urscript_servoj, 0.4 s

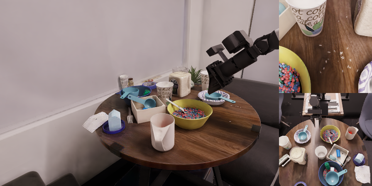R joints -5 102 72 -11 -4 -3, 470 -33 116, 75 0 -66, 0 -100 0, 32. Camera 214 619 391, 68 -63 -38, -70 -71 -8
servoj([-0.0869, 1.7786, 1.2572, -0.1990, -0.0627, -0.0573])
rq_move(145)

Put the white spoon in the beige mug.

servoj([0.0288, 1.8590, 1.3683, -0.1975, -0.0823, -0.0654])
rq_move(139)
